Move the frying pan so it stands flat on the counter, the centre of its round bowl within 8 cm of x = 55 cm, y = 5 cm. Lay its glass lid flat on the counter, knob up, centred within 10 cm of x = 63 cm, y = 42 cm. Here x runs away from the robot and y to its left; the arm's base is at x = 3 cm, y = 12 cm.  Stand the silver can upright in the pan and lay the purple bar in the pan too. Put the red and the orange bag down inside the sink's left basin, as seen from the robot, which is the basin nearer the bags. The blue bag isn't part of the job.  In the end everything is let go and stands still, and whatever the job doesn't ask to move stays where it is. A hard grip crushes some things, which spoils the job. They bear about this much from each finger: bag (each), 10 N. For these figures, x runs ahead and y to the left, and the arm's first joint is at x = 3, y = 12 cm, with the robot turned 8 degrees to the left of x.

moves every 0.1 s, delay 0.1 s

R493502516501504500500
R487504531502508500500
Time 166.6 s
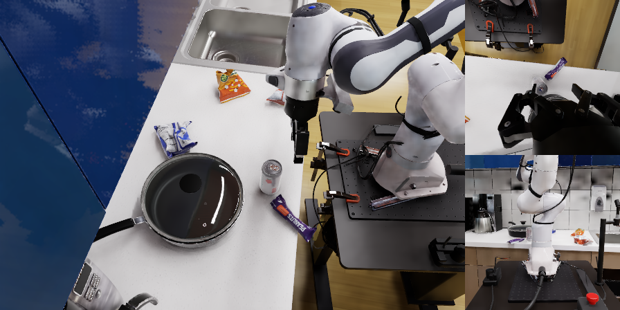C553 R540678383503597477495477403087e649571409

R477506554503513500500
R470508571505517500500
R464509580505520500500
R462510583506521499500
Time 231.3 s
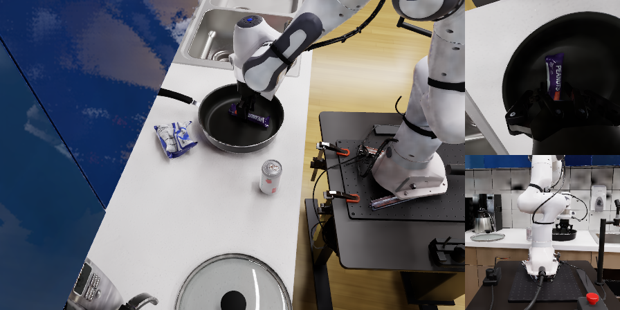C553 R513721455503600498460499408056e589578415

R492500509503500502500
R495501506
R498501503
hold
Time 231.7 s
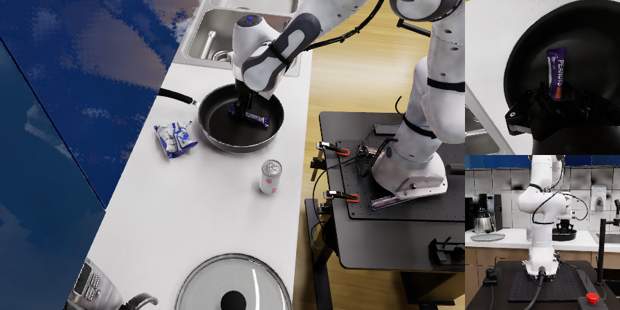C553 R511721458500600500459500409056e588579415

hold
hold
hold
hold
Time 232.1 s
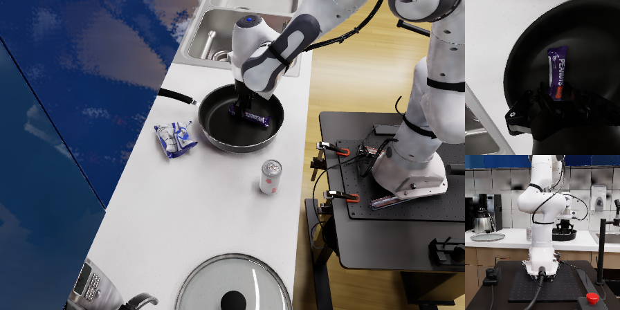C553 R511721458500600501460501408056e588579415

hold
hold
R501480496
R502461493
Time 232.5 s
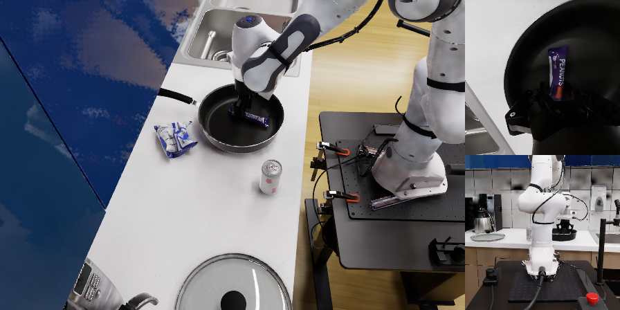C553 R511721458501600501461501408056e589579415

R505444477
R511431460
R518437436498501500531
R525448419497501500531
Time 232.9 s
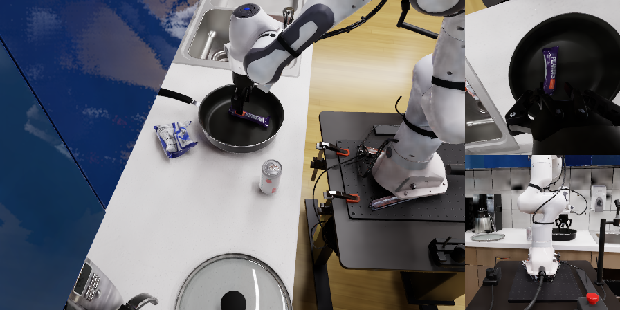C553 R509708454500600503461503408057e597575414

R531462407497502500529
R533472403498502499520
R534476404498502499511
R533476406
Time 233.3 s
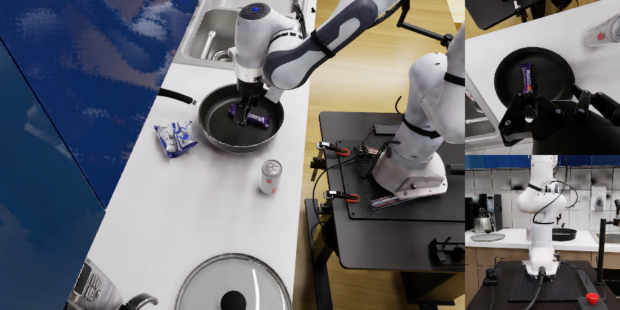C553 R512697428499600502461501408086e613570410

R532476412
R531477417
R527480432
R524484446
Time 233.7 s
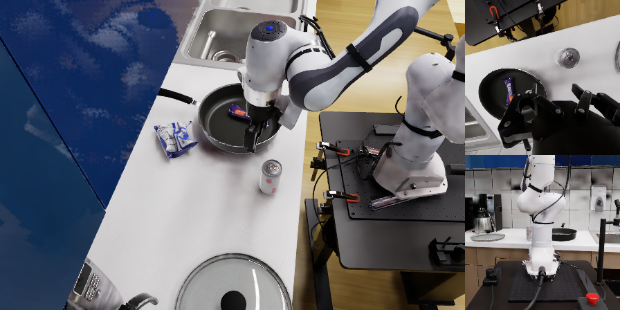C553 R518690401499600501461501408087e623568408

R520490468
R516495484
R513498494499502498500
R512499497499502498500
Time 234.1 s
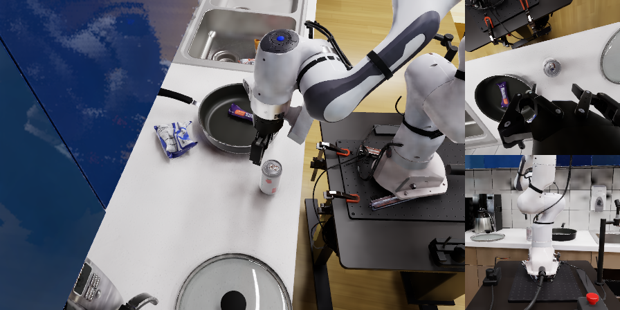C553 R520687391498600502461501408087e627568407

R512499497
R511499497
R510498497
R507498497
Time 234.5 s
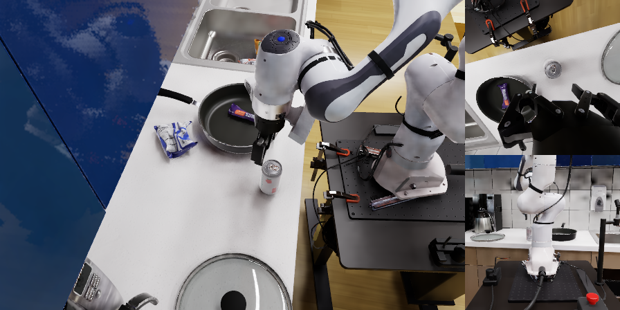C553 R522688391499600502460502408087e627568408

R504498497
R502499497
hold
hold
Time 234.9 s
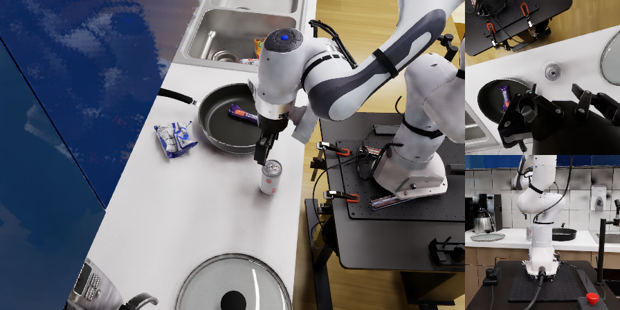C553 R523687390500600501460501409087e629568408

hold
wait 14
R504513496
R509527492
R510538491
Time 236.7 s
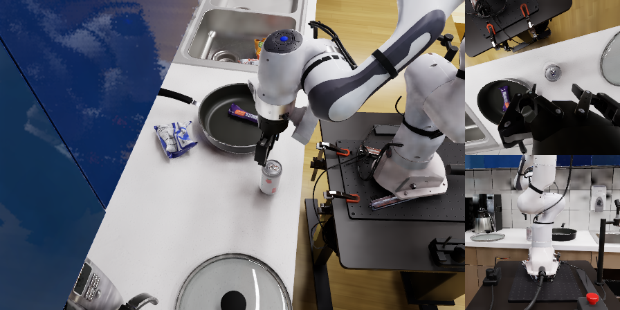C553 R524688390501600501460501409087e628568408

R509545492
R506540495
R503533496
R501525497
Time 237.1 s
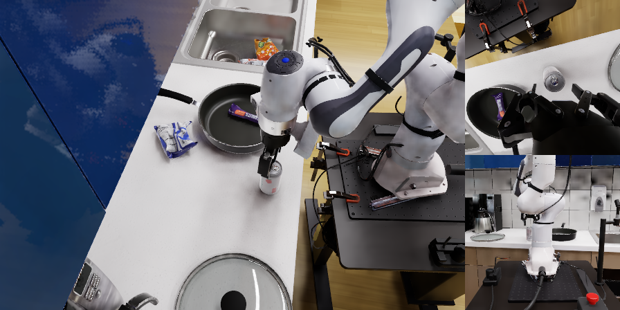C553 R526699389501600501460502408087e623568406

R500521497
R500514497
R501508497
R501504497499500502460
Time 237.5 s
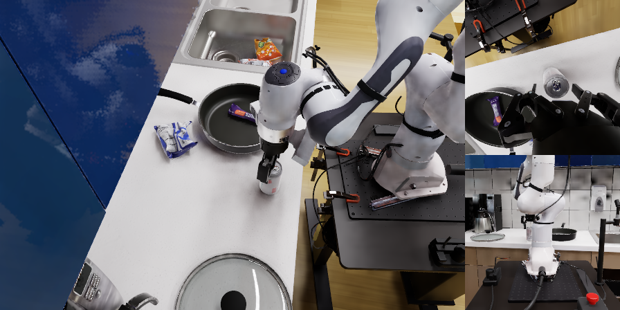C553 R526705389502600501460502408087e618569405

R501501497499500502460
R501500497499500502460
R502501497499500502460
R502501498500500501460
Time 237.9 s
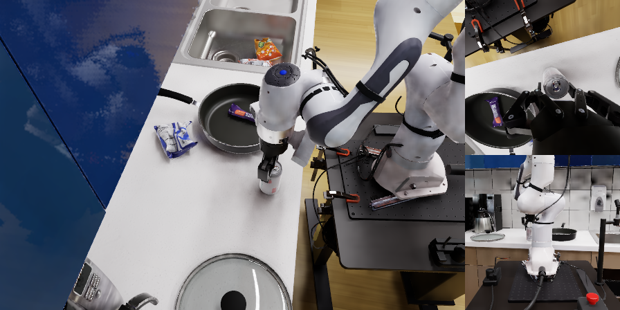C553 R526706388501600501460501409062e617569405

R503500499500499501460
R503500499500500500460
R503500500500500500460
R503500500
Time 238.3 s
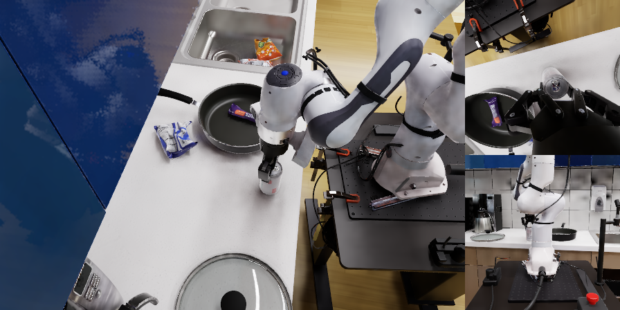C553 R526706388500600501460501408057e618569405

R503500501
R502500501
R502500502
R501500502
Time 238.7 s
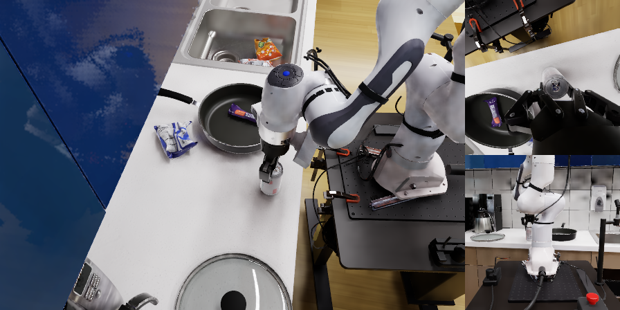C553 R526706387500600500460500408057e618569405

R501500502
R501500502
R501500502
R501500502
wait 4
R500486501
R500471501
R496452506
R490435511
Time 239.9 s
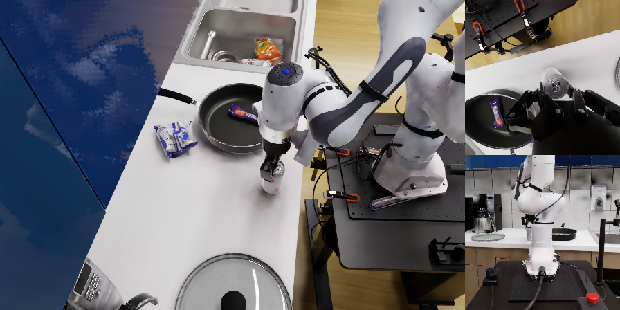C553 R528704388502600501459501409057e620568406

R478436530
R469444548500498503490
R462462566500497502490
R458477576501497501490
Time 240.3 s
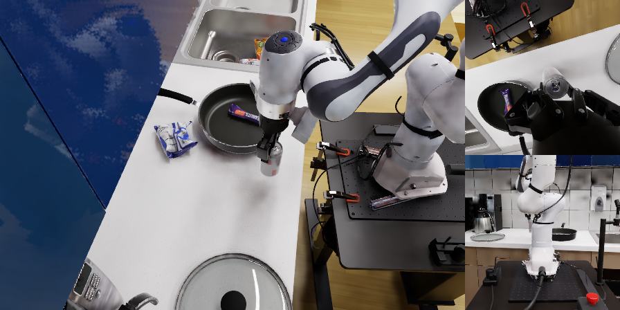C553 R524690396500600500457500410057e628568408

R455487579501496500490
R452492578502496499490
R449495577502496499490
R448497577502496498490
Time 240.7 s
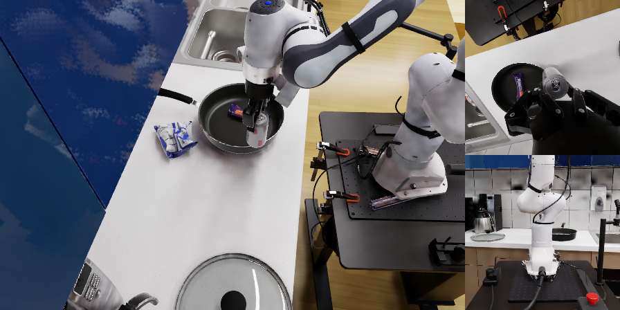C553 R515686418499600499457499410057e623568410

R453513564502496498490
R460529550501496498490
R469540530501496499490
R475544516501496500490
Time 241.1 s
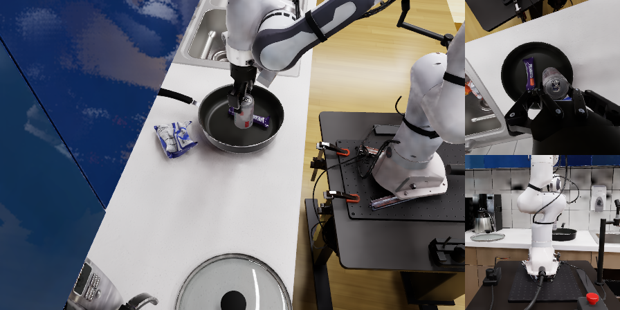C553 R507690436501600500457500410057e610570411

R479536508501496501490
R481527506501496502490
R482516505501496503490
R483509504501497503490
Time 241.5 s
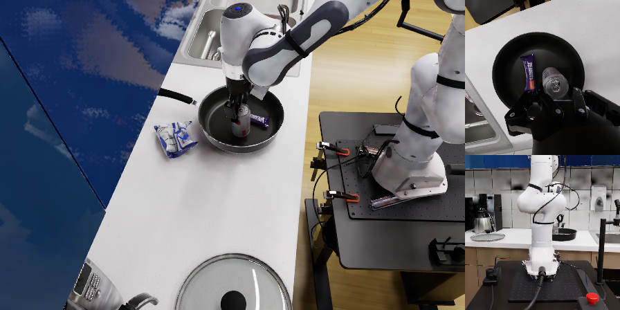C553 R505703438503600500457501410057e600573411

R484502503500497503490
R485499503500497503490
R485497503501496503490
R485497504501496503490
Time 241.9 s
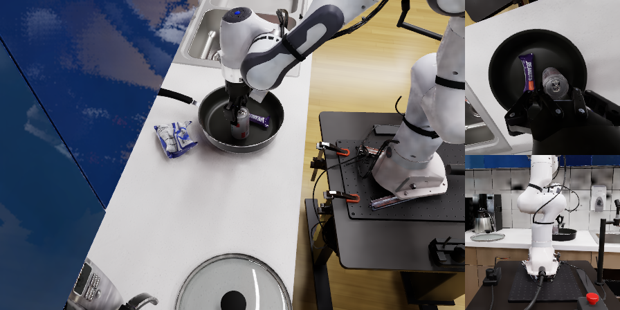C553 R505705438503600500457501410058e598574411

R486497504501496503530
R486497504501496503530
R487498503501497502530
R491499502500498501523
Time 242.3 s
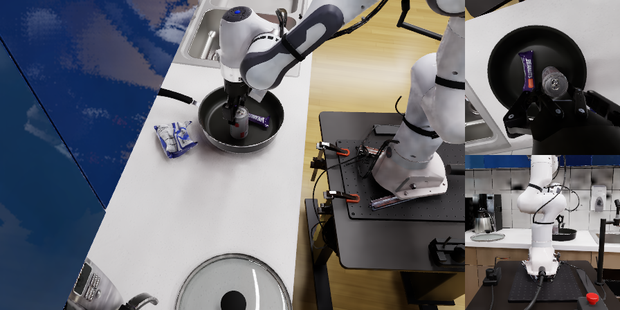C553 R503704439501600500459500409069e598574411

R496502501500499500514
R499503500500500499505
R501503500
R501501500
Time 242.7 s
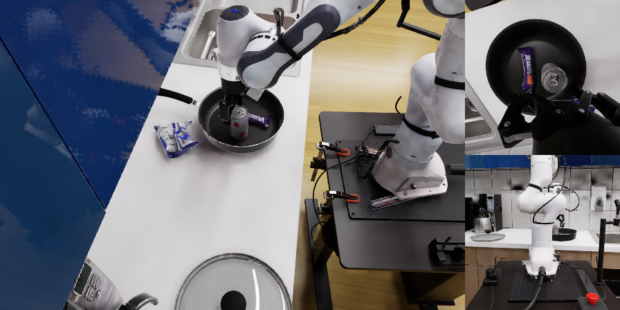C553 R501704439500600500460500408087e597574411

hold
hold
R502499500
R502499499
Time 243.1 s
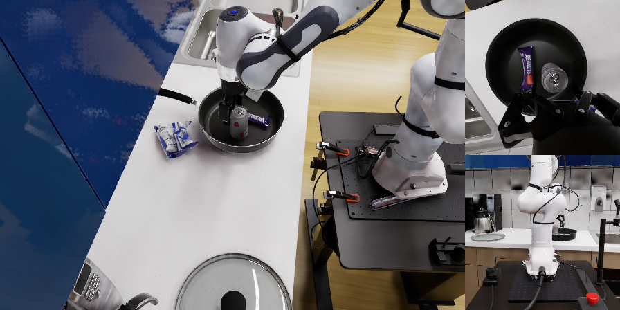C553 R501704440500600501460501408087e596575411

R502499499
R502499499
R502499499
R502499499
R502499499
R502499499
R502499499
R502499499
R502499499
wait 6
R501482498
R501465497
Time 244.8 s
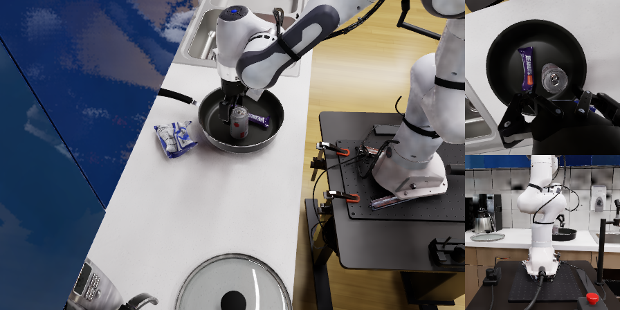C553 R501704439501600500460500408087e597574411

R500449485500498500500
R498438475501496501500
R497451453502490501500
R497467435502485501500
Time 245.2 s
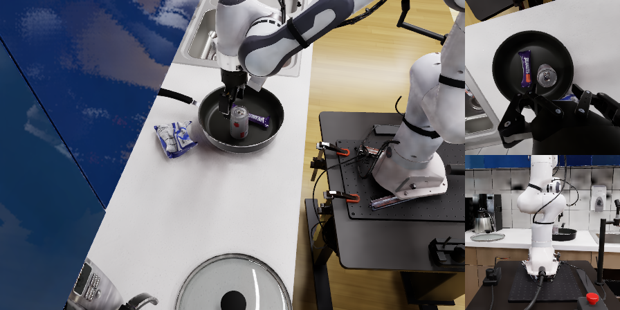C553 R501691434500600498461499408087e604572410

R497488422503482500500
R497503418503482499500
R498511418503482499500
R497513420503482500500
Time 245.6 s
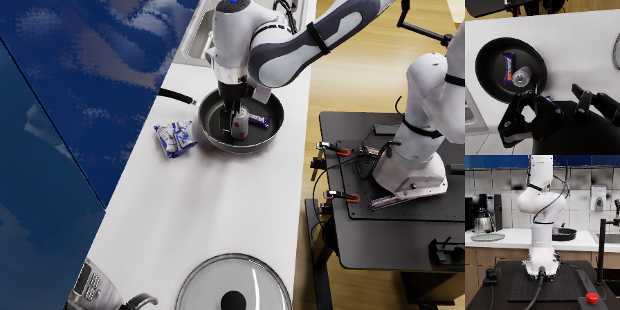C553 R500684410500600498477498403087e609570407

R495513422503482500500
R492514422503482501500
R489515421503483501500
R484515419502483502500
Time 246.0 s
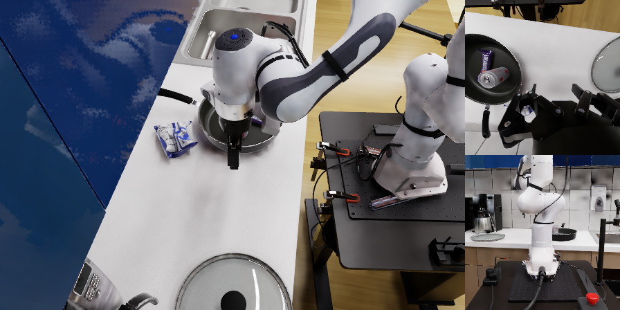C553 R503686384502600499495499400087e608570403

R481516418502483502500
R480516417502482502500
R479517415502482502500
R479517414502482502500
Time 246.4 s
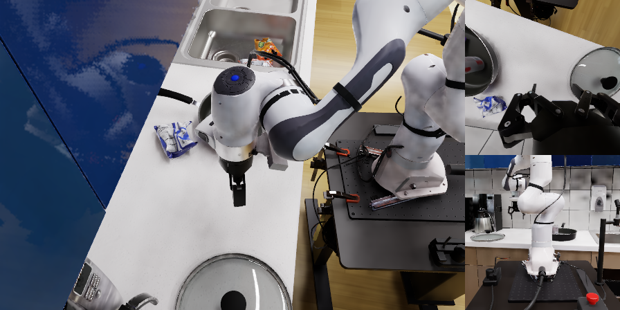C553 R503688359502600499513499401087e604572397

R479517414501482502500
R479517413501482502500
R480518413501482501500
R480518412502482501500
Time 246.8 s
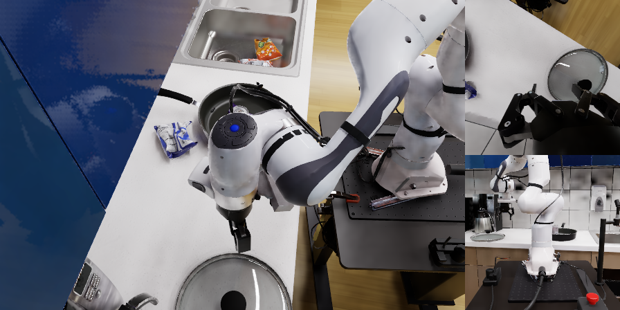C553 R501691333500600499531499405087e596577389

R481518416502483500500
R481518420502484500500
R481517435502487500500
R482516449501489500500
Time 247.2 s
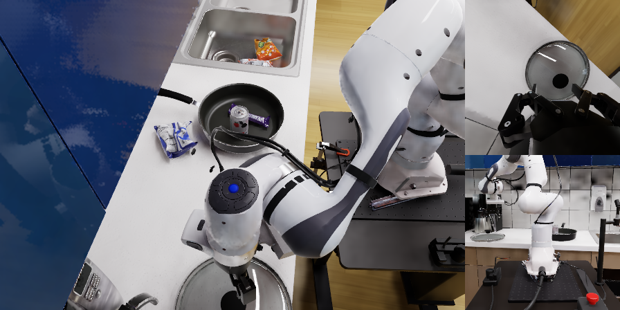C553 R500693309499600499545500411087e588583380

R483513469501492500500
R484511484501495500500
R486509494501496500500
R489508497501497500500
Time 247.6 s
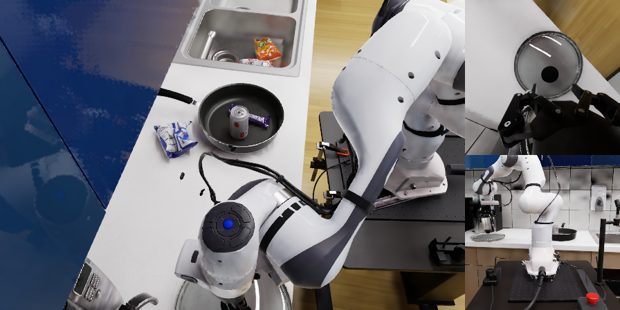C553 R499694299499600500550500413087e584588374

R490508498501497500500
R491508499501497500500
R492508499501497499500
R494507499
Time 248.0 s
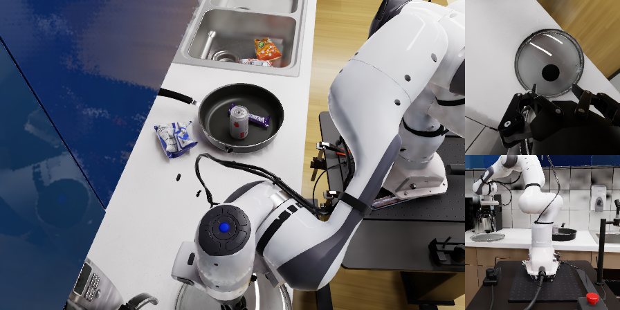C553 R497695299499600500551501414087e583590374

R497504499
hold
hold
R502497500
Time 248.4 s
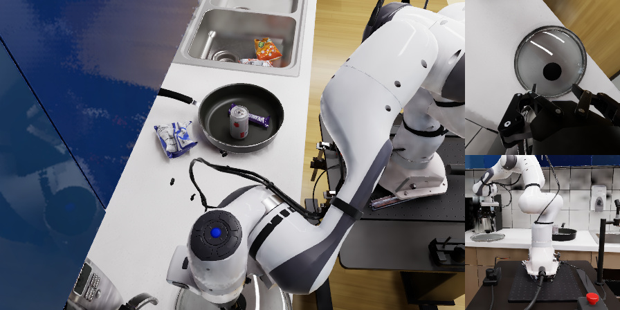C553 R496697299500600501552501415087e581592373

R502498501
R502498501
R502499502
R502499502
R502499502
R502499502
R502499502
R502499502
R502499502
R502499502
R502499502
hold
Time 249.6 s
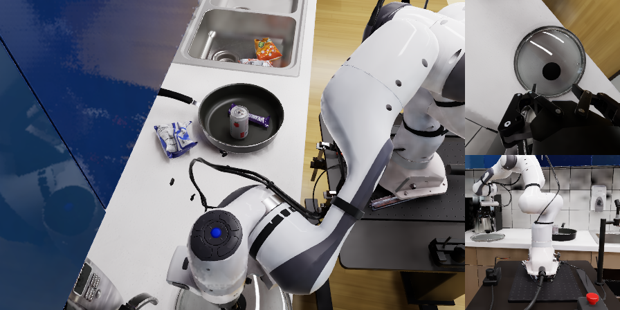C553 R496696299500600501553500415087e581591373

hold
hold
hold
hold
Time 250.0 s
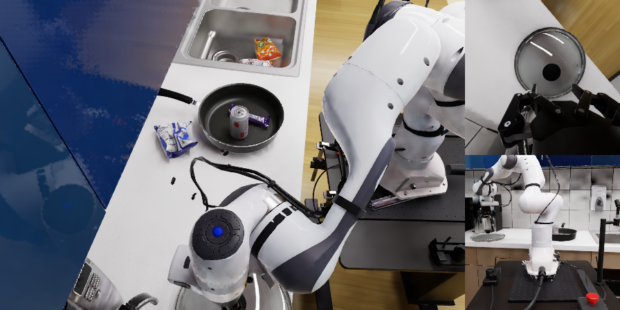C553 R496696299500600501553501415087e581591373

hold
R506512503
R514523508
R514533508
R511538506
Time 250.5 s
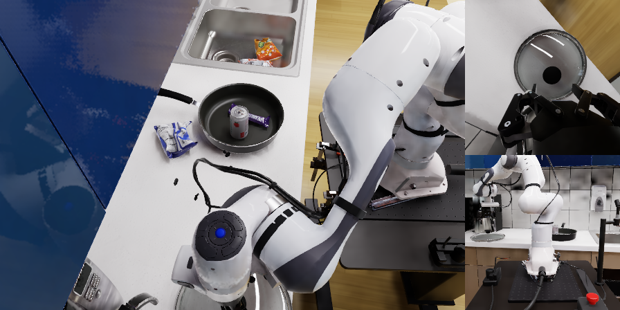C553 R499700300501600502553501415087e582591374

R505533503
R500527500
R496522498
R494521496
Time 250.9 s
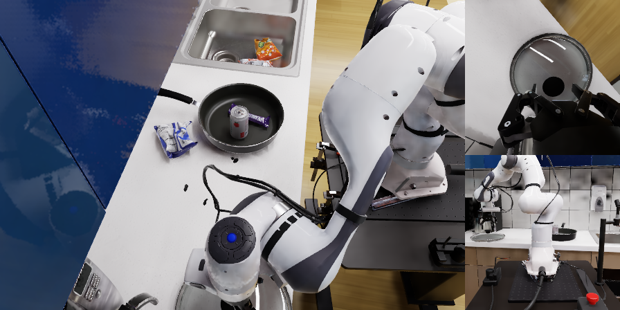C553 R502708303502600502553500415087e581591374

R493516495
R492512495
R492509495
R492507495
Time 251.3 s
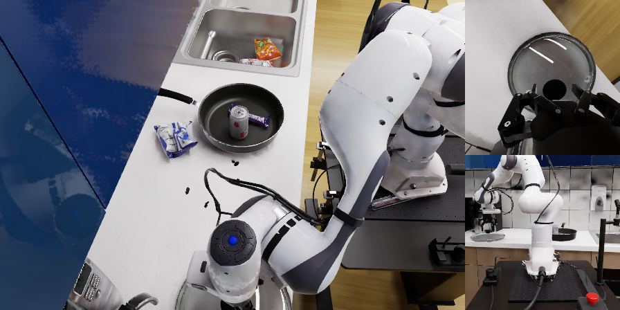C553 R503711303502600501553500415087e581592373

R493506495499501502460
R495504496500501501460
R497502496500501501460
R497500497500500501460
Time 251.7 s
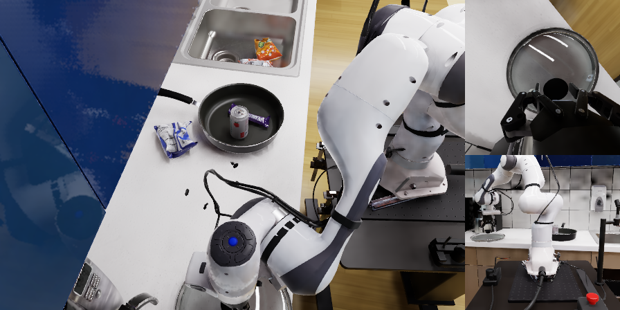C553 R501713302500600501553500415070e580592373

R498499497500500501460
R499499499500500500460
R499499499500500500460
R499499499500500500460
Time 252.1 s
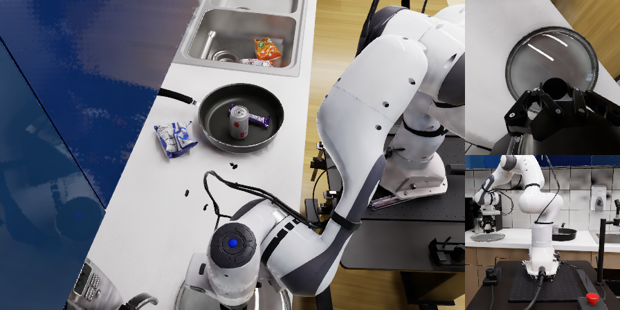C553 R501713302500600500553500415059e580593372

hold
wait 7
R499486503
R498472506
R489463522500503500490
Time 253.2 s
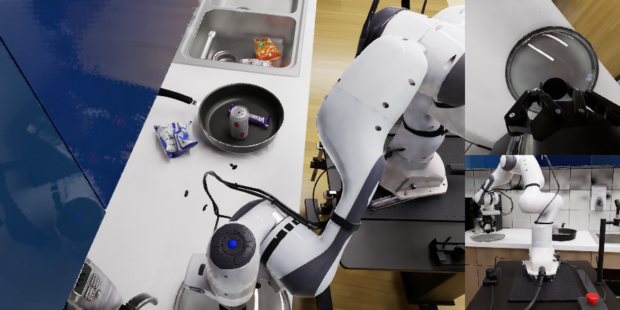C553 R500713302500600500553501415059e580593373

R482454537500505500490
R474458555500507499490
R470466567499508499490
R469476571498508498490
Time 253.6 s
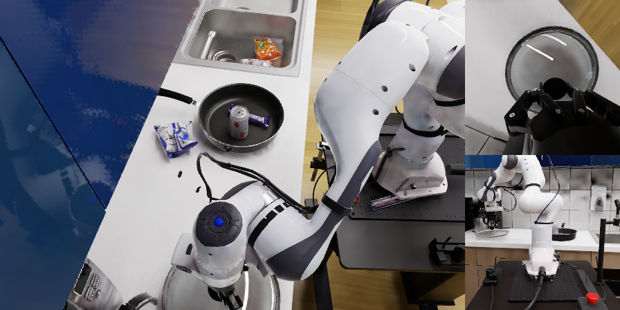C553 R493706311498600502547503412059e580591376

R471483572498507498490
R474486570498507498490
R475486568498507498490
R478490561497506498490
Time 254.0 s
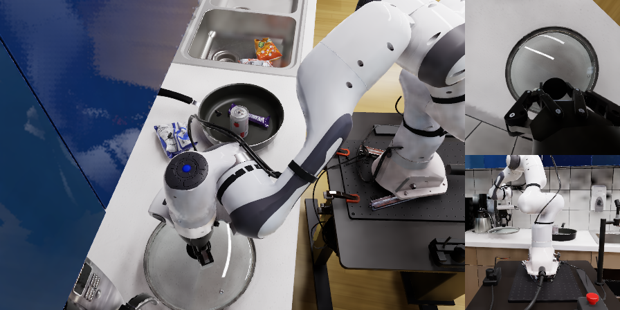C553 R480703333498600503536503407059e578590382

R480495554497505498490
R489505534497502498490
R496516516497500498490
R501520500497498499490
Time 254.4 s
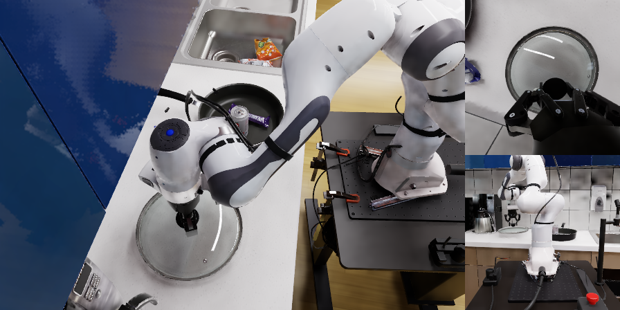C553 R473705351499600503529504404059e575590387

R502520492497497500490
R501514492496497500490
R501508493496497501490
R500500495496497501490
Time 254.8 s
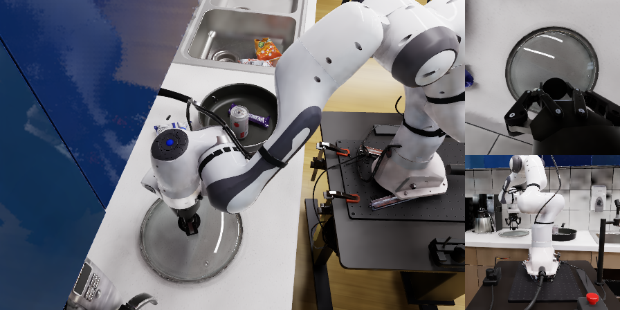C553 R473712351501600503529503404059e573593386

R501498496497497501490
R501498496497497500528
R501498497497497500528
R501498497497497500528
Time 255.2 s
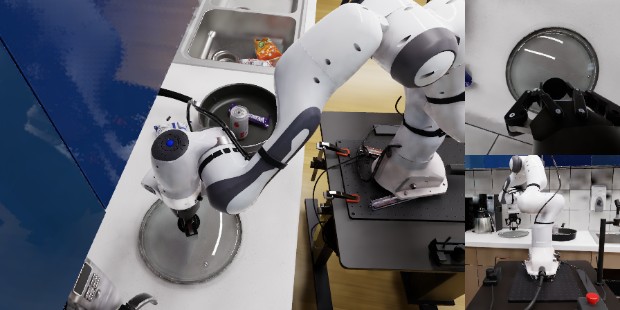C553 R473712351500600503529503404062e572593386

R502498497497497500522
R504500498497498500513
R505500499498499500505
R505501500
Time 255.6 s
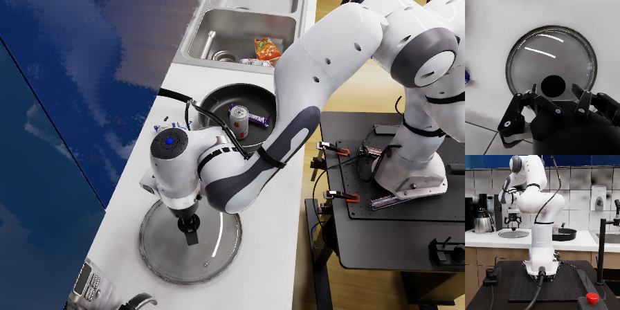C553 R472712350499600501531501405087e572593386

R505501501
R505500501
R504499501
R503498500
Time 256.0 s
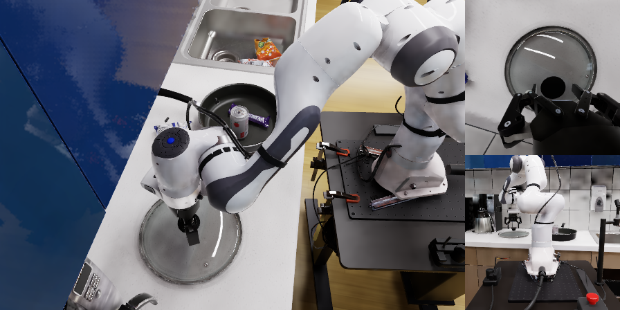C553 R473712350500600501531501405087e573593387

R501499500
hold
hold
hold
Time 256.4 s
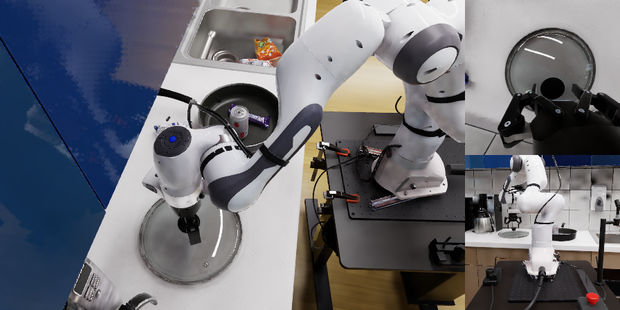C553 R473712350500600500531500405087e574592387

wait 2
R499483500
R500466500
R507446503
R517432506
R533432512
R547438517
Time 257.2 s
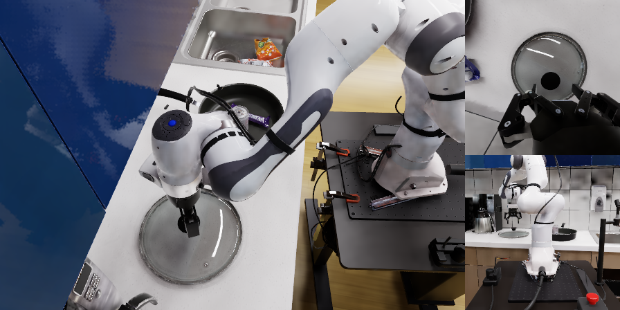C553 R473699350498600500531501405087e579587389

R552455519
R552467519
R539482514
R526491509
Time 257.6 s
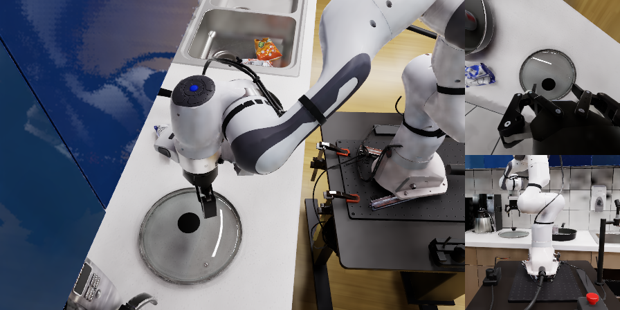C553 R485684354498600500531501405087e591578393

R514497505
R507500502
R504500501
R502499501
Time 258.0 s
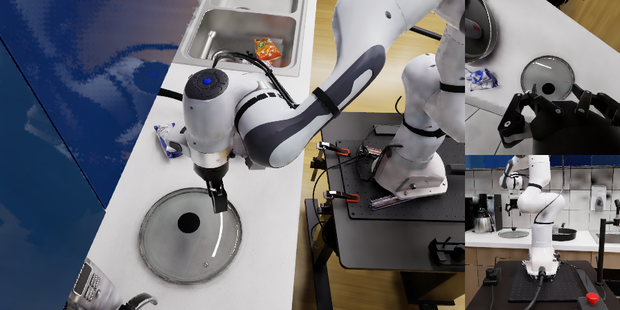C553 R489683356498600500531501405087e596576395

R501498500
R501498500
R500498500
R500498500
